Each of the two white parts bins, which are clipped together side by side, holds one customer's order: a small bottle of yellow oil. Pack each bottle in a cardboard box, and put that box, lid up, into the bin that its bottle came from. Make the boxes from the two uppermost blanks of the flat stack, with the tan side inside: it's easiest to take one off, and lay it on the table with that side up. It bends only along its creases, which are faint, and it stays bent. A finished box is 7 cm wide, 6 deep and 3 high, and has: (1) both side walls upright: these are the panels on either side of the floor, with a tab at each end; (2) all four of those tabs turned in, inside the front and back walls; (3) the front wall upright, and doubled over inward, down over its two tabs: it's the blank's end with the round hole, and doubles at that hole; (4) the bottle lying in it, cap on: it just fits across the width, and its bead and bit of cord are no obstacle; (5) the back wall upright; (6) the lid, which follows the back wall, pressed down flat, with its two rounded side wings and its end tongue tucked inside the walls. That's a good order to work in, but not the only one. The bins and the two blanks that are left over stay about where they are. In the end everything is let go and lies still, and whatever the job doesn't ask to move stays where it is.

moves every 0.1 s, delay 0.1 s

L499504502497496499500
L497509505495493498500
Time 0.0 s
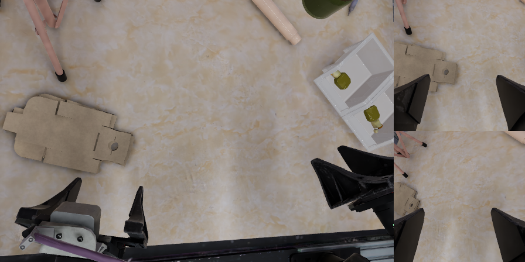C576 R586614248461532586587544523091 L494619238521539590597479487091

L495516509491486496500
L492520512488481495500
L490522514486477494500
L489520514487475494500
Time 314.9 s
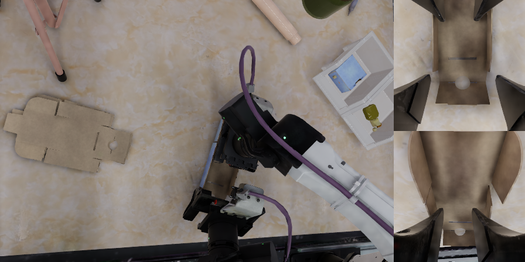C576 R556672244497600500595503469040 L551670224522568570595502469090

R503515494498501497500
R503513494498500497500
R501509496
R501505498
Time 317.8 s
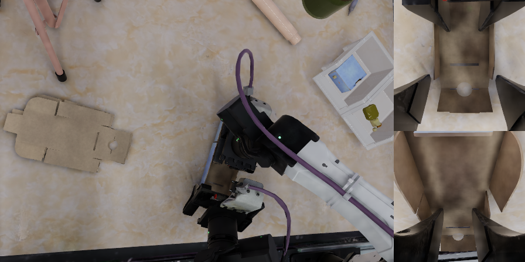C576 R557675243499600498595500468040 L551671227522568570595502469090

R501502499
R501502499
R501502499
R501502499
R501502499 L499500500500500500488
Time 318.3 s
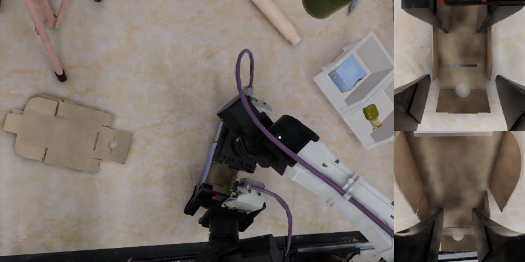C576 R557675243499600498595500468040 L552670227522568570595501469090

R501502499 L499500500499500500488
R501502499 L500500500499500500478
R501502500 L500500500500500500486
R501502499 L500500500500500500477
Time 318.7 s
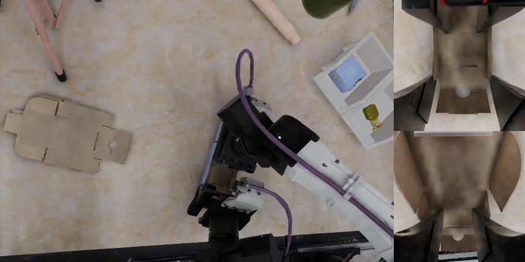C576 R557675243499600498595500468040 L552670227522568570595501469070

R501502499 L499501500500500500485
R501502499 L499500500500500500484
R501502499 L499501500500500500494
R501502500 L499500501
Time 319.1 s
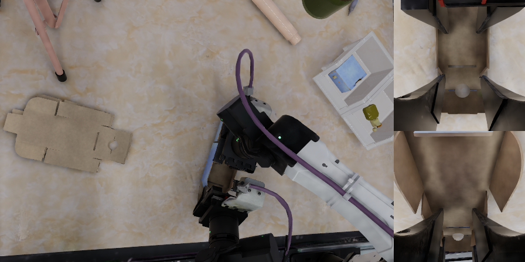C576 R557675243499600498595500468040 L552670227522568570595501469046

R501502499 L500500502
R501502499 L501501505
R501502500 L502501507
R501502500 L502500507
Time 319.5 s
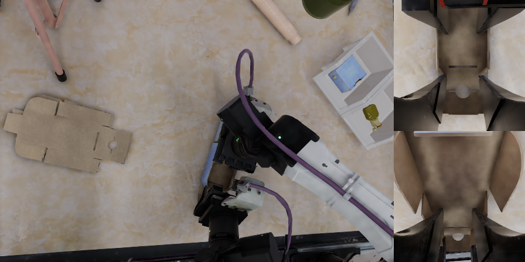C576 R557675243499600498595500468040 L552671227522568570595501469046

R501502499 L503499505
R501502499 L504498503
R501502500 L504498502
R501502499 L504498502
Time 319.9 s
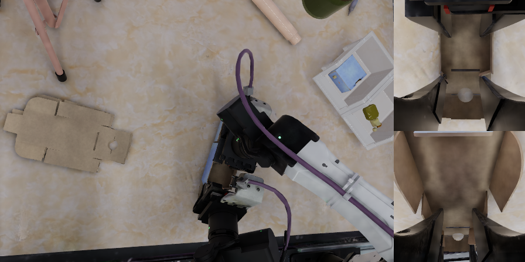C576 R557675243499600498595500468040 L551671229522568570595502469046

R501502499 L504499501
R501502499 L504498501
R501502500 L503498501
R501502500 L503498501
R501502499 L502498501
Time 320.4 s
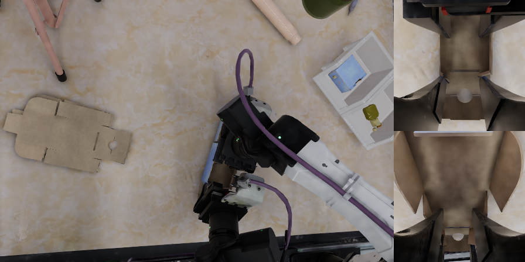C576 R557675243499600498595500468040 L552671229522569569595502469046

R501502499 L502498501
R501502499 L502499501
R501502499 L502499501
R501502499 L502499501
R501502499
R501502499
R501502499
R501502500
R501502499
R501502499
R501502500
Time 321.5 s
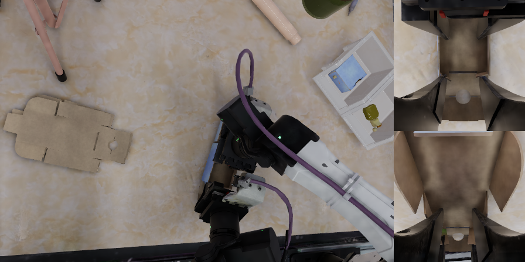C576 R557675243499600498595500468040 L552671229523568570595501469046

R501502499
R501502499 L498501499
R501502500 L497501499
R501502499 L497501499
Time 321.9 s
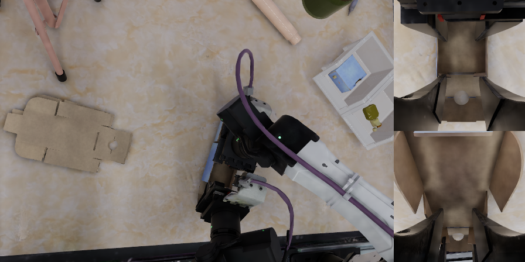C576 R557675243499600498595500468040 L553670229523568570595500469046

R501502500 L497502499
R501502500 L496502496
R501502499 L495502493
R501502499 L494501492
R501502499 L493502492
R501502500 L492502491500499502505
R501502499 L492501491501499501505
R501502499 L491501488504499500528
R501502499 L488500486507498499525
R501502499 L487500488507498499518
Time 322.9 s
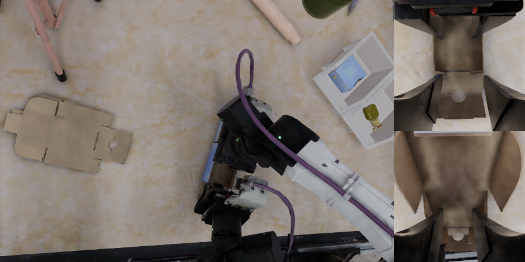C576 R557675243499600498595500468040 L553670227524567570594500467066

R501502500 L489498493505497499500
R501502500 L491497497506497497500
R501502499 L490498495507497497500
R501502499 L489500492508497497500
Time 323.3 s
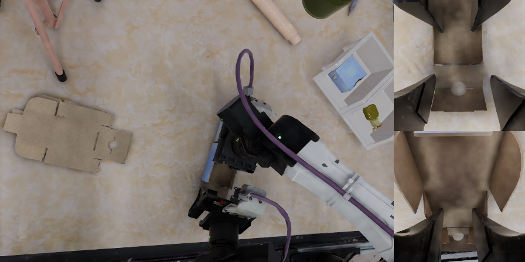C576 R557675243499600498595500468040 L552671225525563574594501467076

R501502499 L489500490509497497500
R501502499 L490500491510497496500
R501502500 L489500492511497496500
R501502500 L489499494509496496500
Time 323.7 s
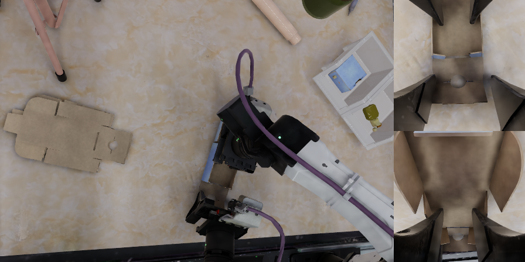C576 R557675243499600498595500468040 L552672222527558577594502466076

R501502500 L490498497507496497500
R501502499 L491498499504496498500
R501502499 L490500500503497499500
R501502499 L489502499502497500500
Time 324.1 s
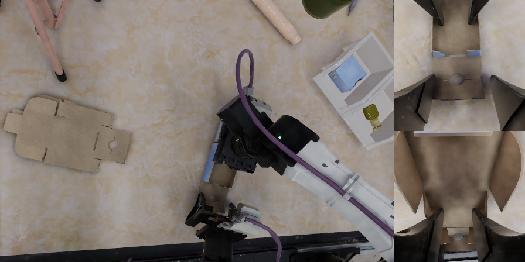C576 R557675243499600498595500468040 L552671222528552581594501467076

R501502499 L488503498
R501502500500500500507 L488503498
R501502500500500500507 L489503498
R501502500500500499506 L494500499
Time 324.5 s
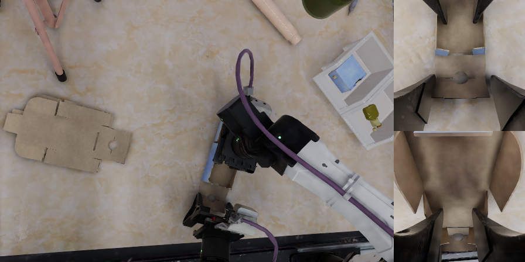C576 R557675243499600498595500468042 L550672222526552582595502468076

R501503499 L497498499
R500502500 L499498499
R500502500
R500502500
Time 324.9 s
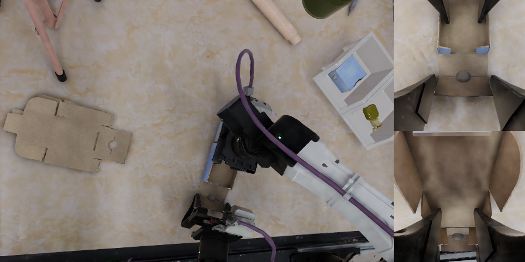C576 R557675243499600498595500468045 L550671221526550582595501470076

R500502500 L498502500
R500502500 L498502500
R500502500 L499502500
R500502500
R500502500
R500502500
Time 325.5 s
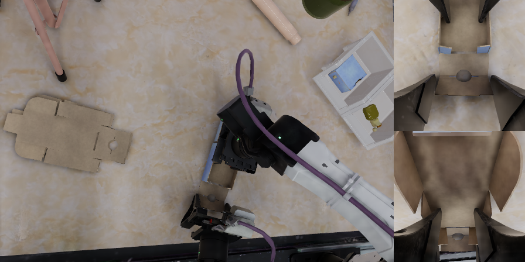C576 R557675243499600498595500468045 L549671221526551582595501470076

R500502500
R500502500 L500501500500501500490
R500502500 L500501500500501500490
R500502500 L500500500500501500493
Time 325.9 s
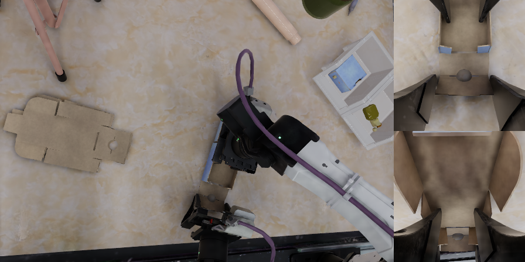C576 R557675243499600498595500468045 L549671221525551582595501470070

R500502500
R500502500 L502499500
R500502500 L502499500
R500502500500500500505 L502499500500501499489
R500502500500500500505 L502499500499501500489
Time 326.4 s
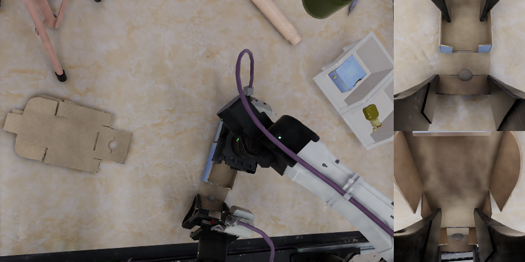C576 R557675243499600498595500468045 L549671221526551582595502469065

R500502500 L502500499499500500492
R500502500
R500502500
R500502499
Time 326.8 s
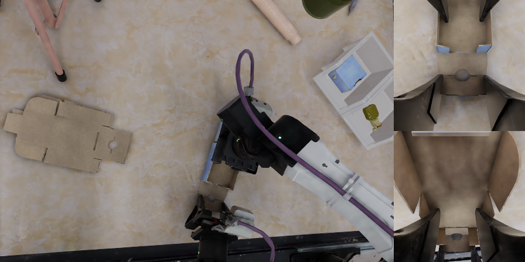C576 R558675243500600498595500468049 L550671221527551582595501469056

R500502500 L499500500500500501490
R500503499 L500500500500500501490
R500502499 L500494502497500502493
R500502500 L501490504494500503493
R500502499 L502485506490500504493
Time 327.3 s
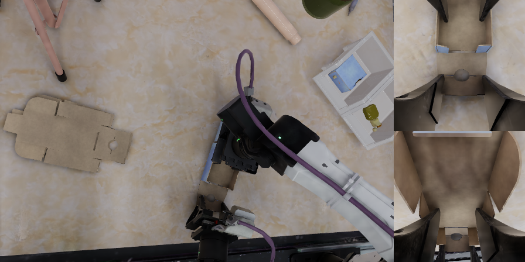C576 R558675243500600498595500468049 L550671221526552581595501469053

R500502499 L503484509489500504490
R500502500 L503485509489500504490
R500502500 L502490507492500503504
R500502499 L501494506493501503500
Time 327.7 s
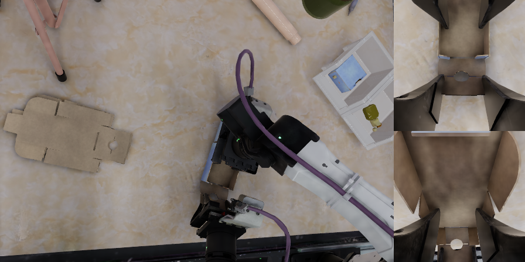C576 R558675243500600498595500468049 L551666223524561576595501469053

R500502500 L501496506493501502500
R500502500 L502495508493501502490
R500502500 L503494509494500502490
R500502500 L503494510494500502504
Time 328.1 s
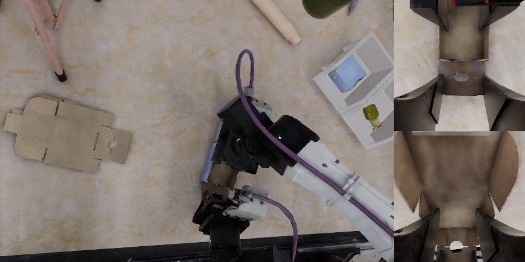C576 R558675243500600498595500468049 L551665225523567570595501469053

R500502500 L503497508495500502500
R500503500 L502499506497500501500
R500503500 L502500504499499501490
R500503500 L502500503
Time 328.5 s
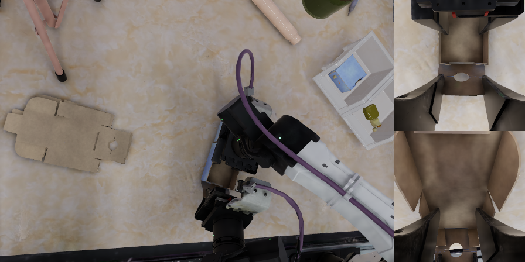C576 R557674243499600498595500468049 L551664226522570567595501468053

R501503500 L502500503500499500504
R501503500 L502500504
R501503499 L502500504
R501503499 L502500503500499500490
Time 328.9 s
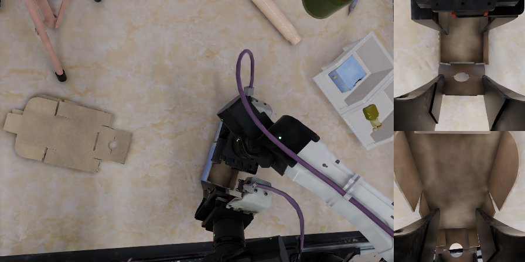C576 R557674243499600498595500468049 L551664226522571567595501468053

R501503499 L501500503
R501503500 L501500502501500500504
R501502500
R501502500
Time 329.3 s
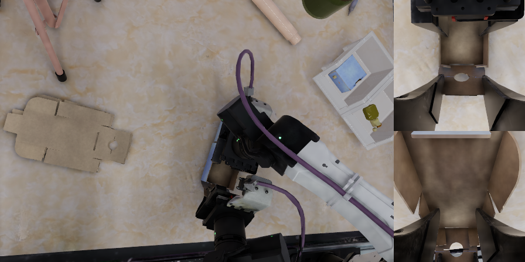C576 R557675243499600498595500468049 L552664227521571567595501469053

R501502500 L500500500501500499514
R500502500 L500500500501500500509
R500502500 L500500500501500500506
R500502500
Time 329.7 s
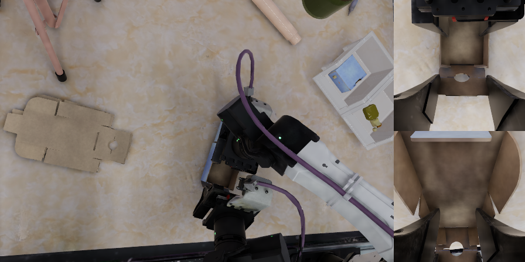C576 R557675243499600498595500468049 L552664227521571567595501469063

R500502500
R500502500
R500502500
R500503500 L501501499500500499516
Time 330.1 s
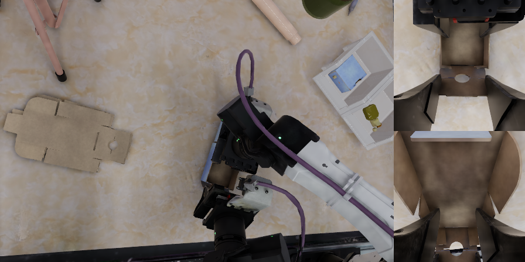C576 R557675243499600498595500468049 L552664227521570568595501469061

R500502500 L500501499500500500516
R500502500 L499502499499500500511
R500502500 L498502499
R500502500 L498502499
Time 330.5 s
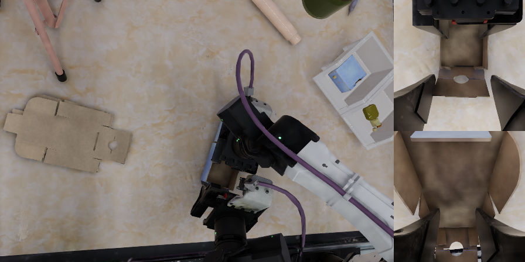C576 R557675243499600498595500468049 L552663227521570568595501469077

R500502500 L499502499
R500502500 L498503495503500499500
R500502500 L497505491506500498500
R500502500 L495506487512500496500
R500502500 L497502485515500494500
R500502500 L500495488516499491500
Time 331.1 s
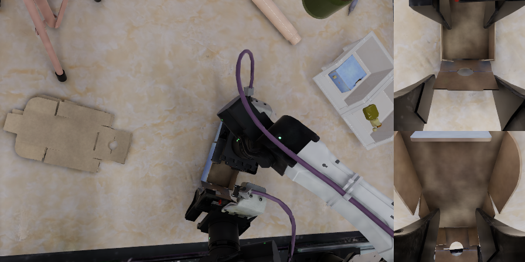C576 R557675243499600498595500468049 L549668224521568571594505467077

R500502500 L504488495514497489500
R500502500 L505486499513496488500
R500502500 L504487500511496489500
R500502500 L502490497511497491500
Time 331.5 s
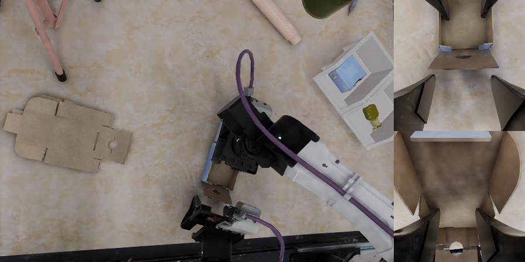C576 R557675243499600498595500468049 L549669220524558578594506467077

R500502500 L502490496510497491500
R500502500 L502491495510497491500
R500502500 L501492497508497492500
R500502500 L501493500506497494500
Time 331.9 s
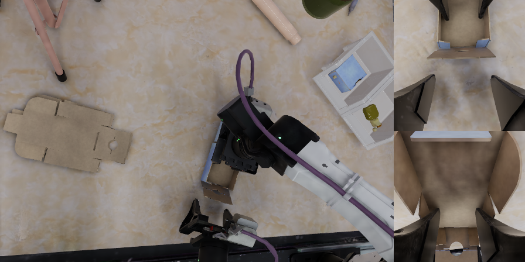C576 R557675243499600498595500468049 L549669218527550583594505467077

R500502500 L501494502503497495500
R500502500 L501495502502498496500
R500502500 L500497501501498497500
R500502500 L500497500
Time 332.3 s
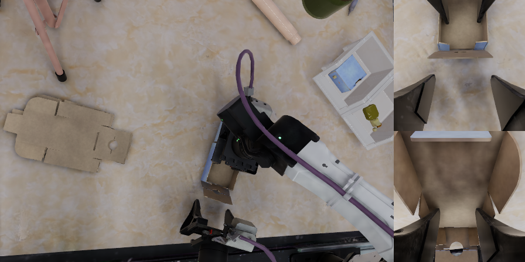C576 R557675243499600498595500468049 L549668218527546585595503468077

R500502500 L499498500
R500502500
R500502500
R500502500
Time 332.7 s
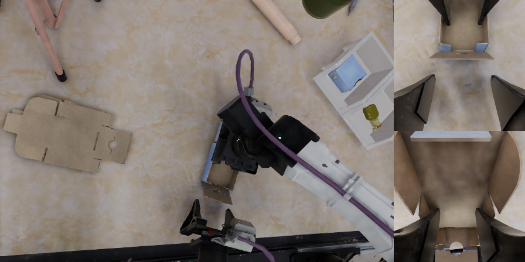C576 R557675243499600498595500468049 L549667219527545585595501470077

R500502500 L500499499500501500483
R500502500 L500499500500501501483
R500502500 L500499500500501501488
R500502500
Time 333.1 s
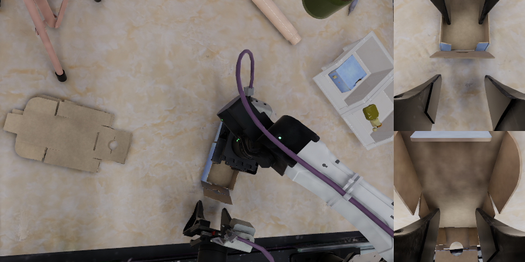C576 R557675243499600498595500468049 L549668219527545585595501470060

R500502500
R500502500
R500502500 L501499500500500500481
R500502500 L501500500500500501481
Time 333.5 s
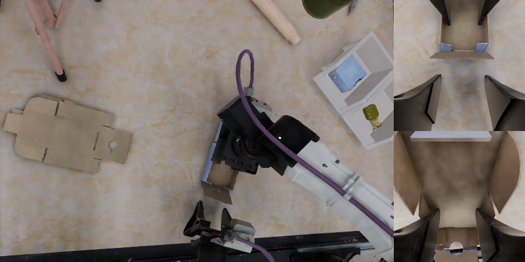C576 R557675243499600498595500468049 L549667219527545585595501470057

R500502500 L500500500500500501487
R500502500
R500502500
R500502500
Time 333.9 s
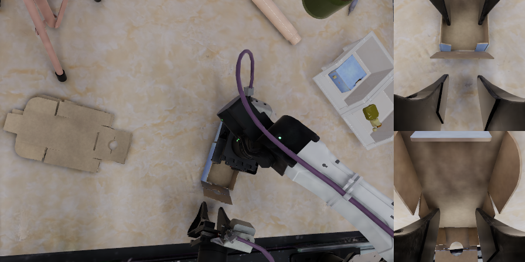C576 R557675243499600498595500468049 L549667219527545585595501470041

R500502500 L501500500500500500481
R500502500 L502499500500500500481
R500502500 L503497506500501500487
R500502500 L504494511
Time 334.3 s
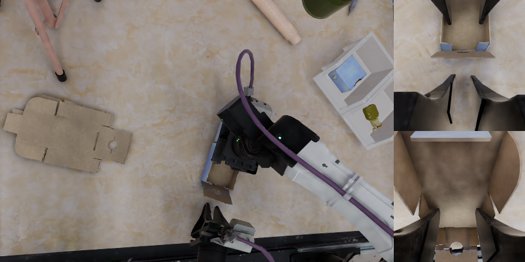C576 R557675243499600498595500468049 L548667218526545585595502469022

R500502500 L507489519
R500502500 L512484524499502497500
R500502500 L517481527499503496500
R500502500 L520480527499504495500
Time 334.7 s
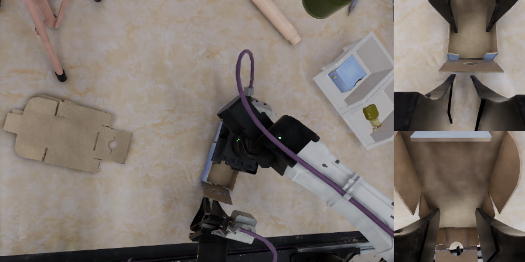C576 R557675243499600498595500468049 L548666224524546586595505471022

R500502500 L521485526499504496500
R500502500 L521489525499504496500
R500502500 L518494517499504496500
R500502500 L516500515499503497500
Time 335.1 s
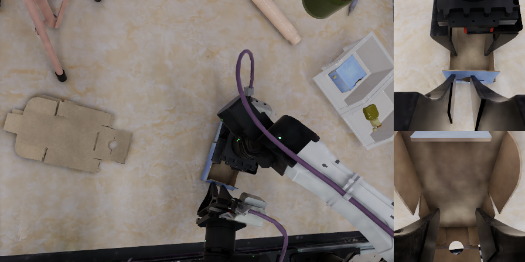C576 R557675243499600498595500468049 L551661232525545586595504470022

R500502500 L515503513499503498500
R500502500 L514503513499503497500
R500502500 L513501510499503497500
R500502500 L511500506499503496500
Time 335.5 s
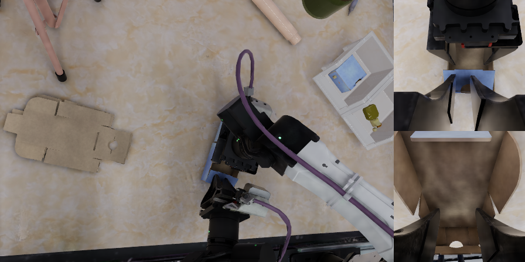C576 R557675243499600498595500468049 L552662236525546585595504469022

R500502500 L511500503499502496500
R500502500 L510500503499502496500
R500502500 L509500503500502497500
R500502500 L509501503500502497500
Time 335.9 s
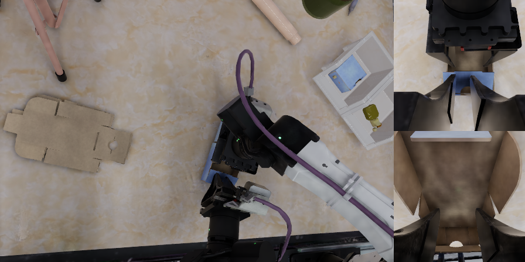C576 R557675243499600498595500468049 L553662236526546585595504469022

R500502500 L508504502500501497500
R500502500 L505506500
R500502500 L503506499
R500502500 L501506498
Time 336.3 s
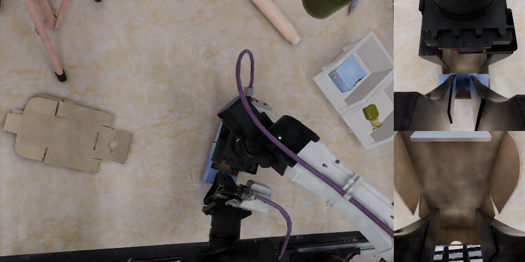C576 R557675243499600498595500468049 L554663236528545585595502468022

R500502500 L499509497
R500502500 L498511495
R500502500 L497512495
R500502500 L495512495
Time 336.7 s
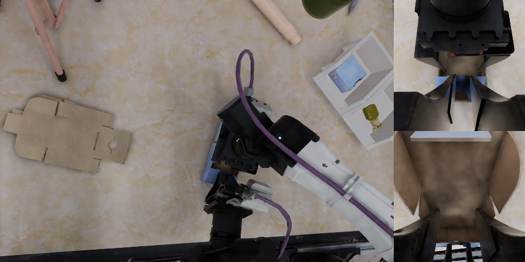C576 R557675243499600498595500468049 L556663237529544585595501468022

R500502500 L493511495
R500502500 L493510495
R500502500 L492510495
R500502500 L492510495
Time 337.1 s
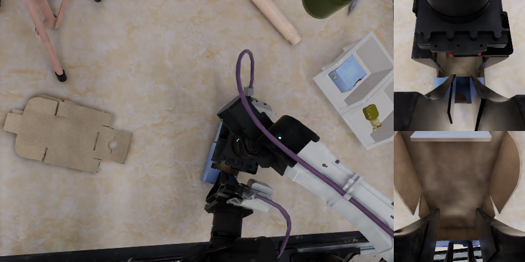C576 R557675243499600498595500468049 L556664237529543585595500468022

R500502500 L492510495
R500502500 L492509495
R500502500 L495506496
R500502500 L497503497
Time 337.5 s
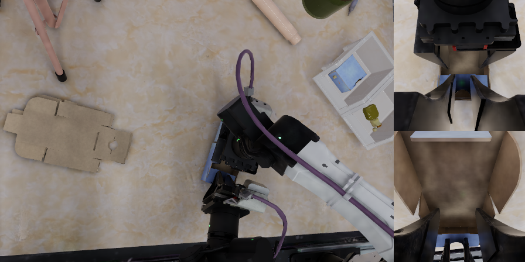C576 R557675243499600498595500468049 L554666236528544585595501468022

R500502500 L499501499
R500502500
R500502500
R500502500
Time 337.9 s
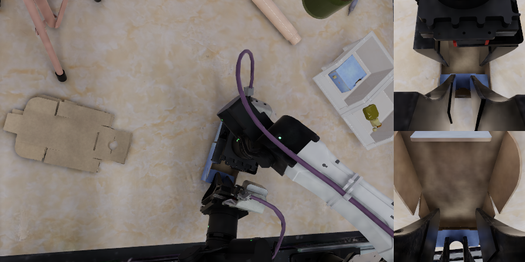C576 R557675243499600498595500468049 L554666236528545585595501468022

R500502500
R500502500 L499495500
R500502500 L499490499
R500502500 L499480499
R500502500 L499470498
R500502500 L497470491499500500500
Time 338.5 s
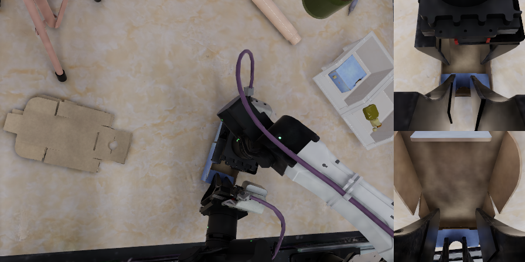C576 R557675243499600498595500468049 L553666235528546584595502468022

R500502500 L498472485499500499500
R500502500 L495478474497499499500
R500502500 L491484466496499500500
R500499501500500500495 L489487469496498500500
